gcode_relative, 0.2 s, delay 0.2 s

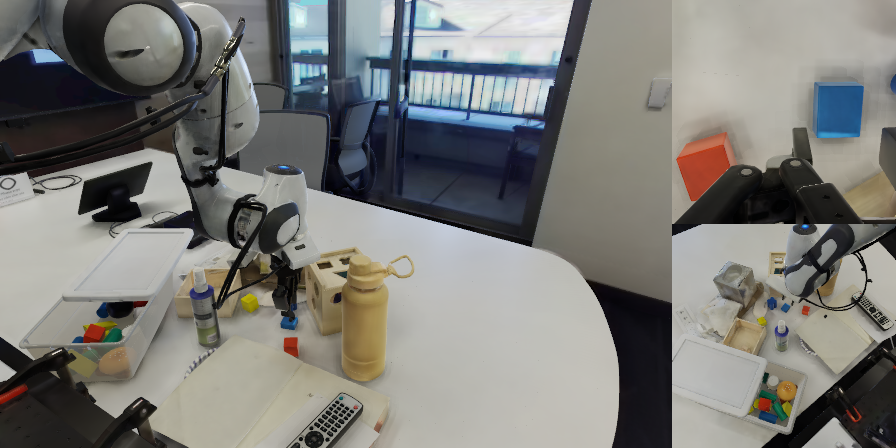R 614 -59 69, 7 9 -99, 95 30 9, 42. Camera 7 -536 648, 78 45 -44, 50 -87 -1

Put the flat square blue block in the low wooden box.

G91 G1 X1.0 Y0.9 Z-11.0 A0.0 B0.0 C0.0 S42.1
